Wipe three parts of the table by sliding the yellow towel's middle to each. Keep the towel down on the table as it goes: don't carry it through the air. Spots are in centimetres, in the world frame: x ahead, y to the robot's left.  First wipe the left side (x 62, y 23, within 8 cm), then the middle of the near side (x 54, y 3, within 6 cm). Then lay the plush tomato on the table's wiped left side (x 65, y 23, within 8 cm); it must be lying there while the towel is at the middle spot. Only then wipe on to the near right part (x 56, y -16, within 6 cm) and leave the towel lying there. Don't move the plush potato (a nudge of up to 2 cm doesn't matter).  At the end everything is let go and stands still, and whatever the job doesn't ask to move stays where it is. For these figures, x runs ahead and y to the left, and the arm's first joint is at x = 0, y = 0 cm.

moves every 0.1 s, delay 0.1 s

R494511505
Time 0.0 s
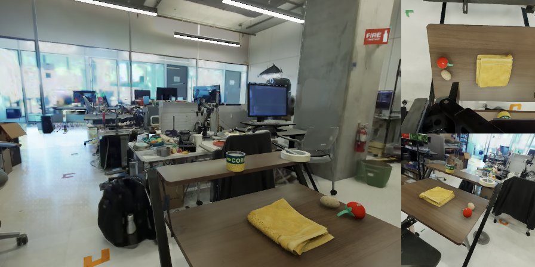C510 R618478339490598516413499451090e658405214

R488522511
R476541521499501499500
R467556529498502499500
R460567534496503498500
R457573538495503498500
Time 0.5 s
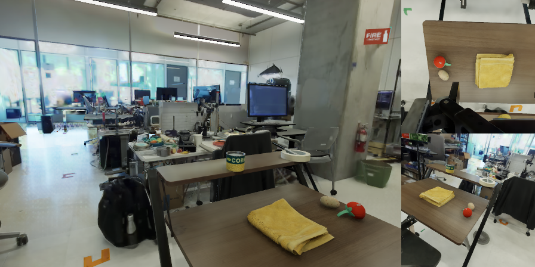C510 R611491345491598515413499451090e653402224

R457574540495503498500
R457573542495504498500
R457570544495504498500
R456570545495504498500
R455570546495504498500
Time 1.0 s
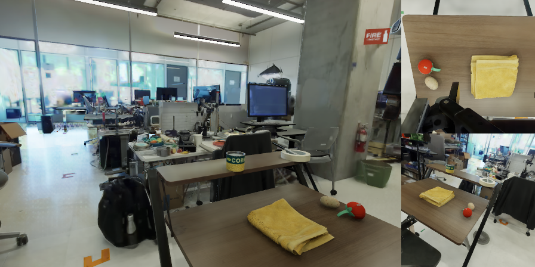C510 R596518356494599510412499453090e640400251

R454571547495504498500
R454573547495505498500
R454574547495505498500
R456576545496504498500
R457577544496504498500
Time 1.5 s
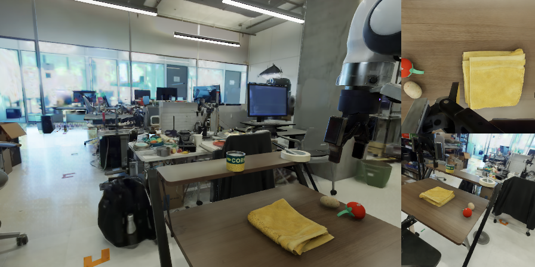C510 R582544369498600503410500456090e624410279

R460580541497504499500
R462581540497504499500
R466581536498503499500
R468580534499503500500
R474567529
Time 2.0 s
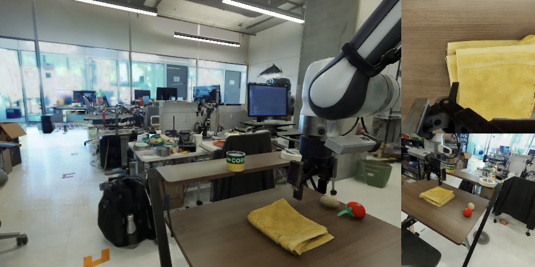C510 R571573379501600499409500458090e611430299

R478554524
R484532519
R488515515
R491503511
R493498508
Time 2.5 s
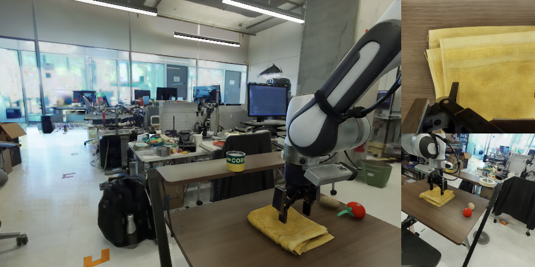C510 R567588383501600499409500458090e606443306

R494497505
R495498504
R496500502
R498501501
hold
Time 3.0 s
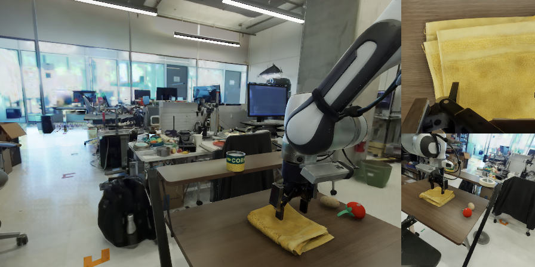C510 R565587385500600500409500460090e606444306

hold
hold
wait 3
R499512502
R498524504
R497532506
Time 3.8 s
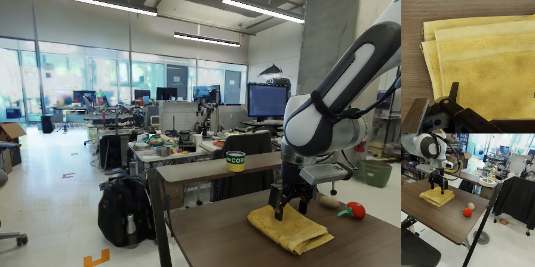C510 R565589385500600499408500460090e606446307

R496535507
R489525502
R481515496
R468513482
R456513471
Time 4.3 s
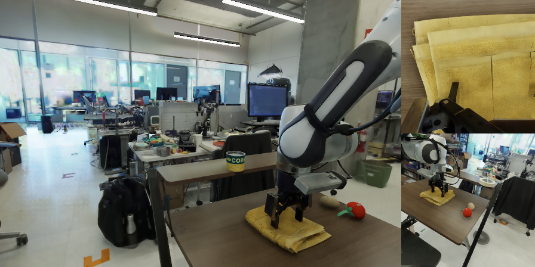C510 R562594385500600499408500460090e602451308

R448512463
R444512459
R445511459
R448510461
R451509463
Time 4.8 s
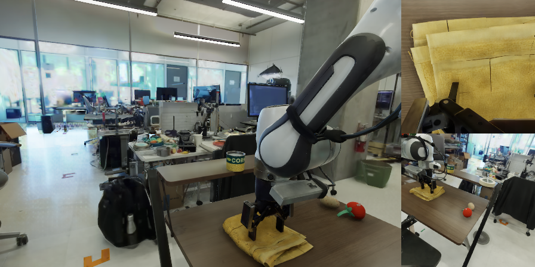C510 R541595371500600499409500459090e594451302

R454508463
R476508462
R496507461
R527507465
R551505464
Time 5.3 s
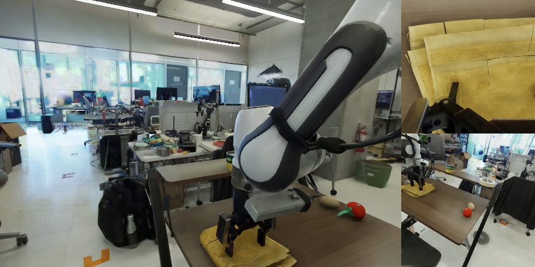C510 R528595359499600500409499459090e589450297

R570505465
R581504467
R587503476
R589503484498498498500
R587503494498497498500
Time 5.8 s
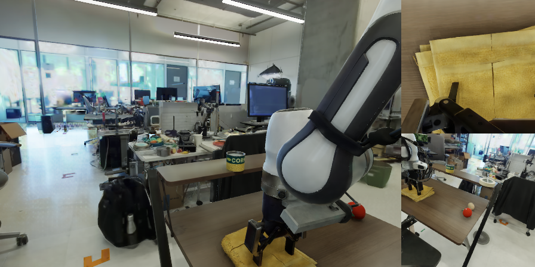C510 R549595354499600501407499462090e595442297

R583503500499497499500
R578503505499497499500
R574503508499496500500
R562502506499496500500
R552502503499496500500
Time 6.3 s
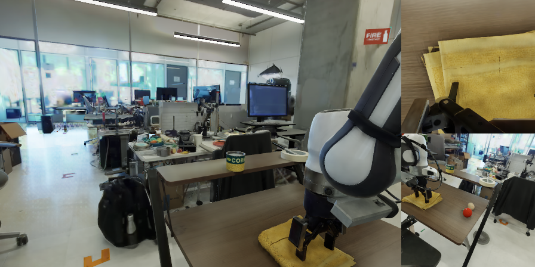C510 R574596360500600500407500463090e605438302

R534502497500496500500
R520502492500496500500
R511502489500496500500
R509502489500495500500
R508502489500495500500
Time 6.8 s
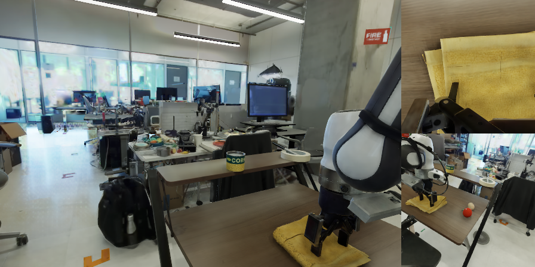C510 R580596362500600500407500463090e609437304

R508502489500495500500
R508501489500496499500
R508501490499497499500
R508501490
R508501490
